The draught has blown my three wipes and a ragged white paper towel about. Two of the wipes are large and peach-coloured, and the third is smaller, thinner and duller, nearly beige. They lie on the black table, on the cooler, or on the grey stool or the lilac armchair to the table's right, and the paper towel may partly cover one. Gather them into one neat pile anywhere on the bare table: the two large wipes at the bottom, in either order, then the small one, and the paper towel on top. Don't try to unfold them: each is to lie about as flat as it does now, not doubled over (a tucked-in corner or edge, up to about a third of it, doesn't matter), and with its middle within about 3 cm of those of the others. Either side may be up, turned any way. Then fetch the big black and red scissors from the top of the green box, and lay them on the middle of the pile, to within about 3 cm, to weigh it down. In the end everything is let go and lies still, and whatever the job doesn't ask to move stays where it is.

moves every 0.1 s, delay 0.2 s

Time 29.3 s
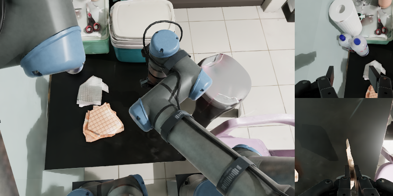C571 R517706333500600500596500529009 L446607343463585537593531521056

R458492485500483500492
R475495490500490500492
R489498496500496500492
R497499500
hold
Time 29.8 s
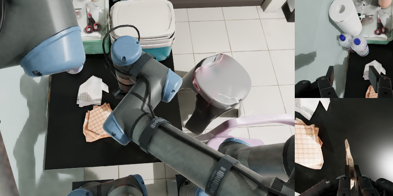C571 R496703326500600500583500556009 L446607343463585537593531521056

hold
hold
hold
hold
R487507496
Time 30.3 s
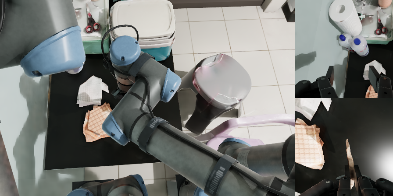C571 R496703326500600500583500556009 L446607343463585537593531521056

R455527485
R419551467
R403568448
R412567440
R441550452
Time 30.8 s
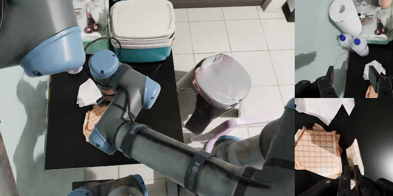C571 R477714319500600500583500556009 L446607343463585537593531521056

R473525475
R494507493
hold
hold
hold
